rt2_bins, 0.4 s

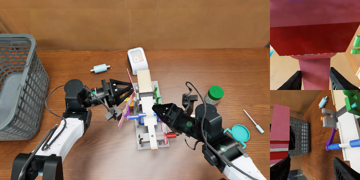R 271 -47 243, 57 73 -39, -4 -45 -89, 63. L 346 57 283, 27 -96 1, 1 -1 -100, 39. Camera 20 36 866, 48 0 -88, -2 -100 -1

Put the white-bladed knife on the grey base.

0 121 162 148 180 111 104 87 128 128 128 128 128 128 255
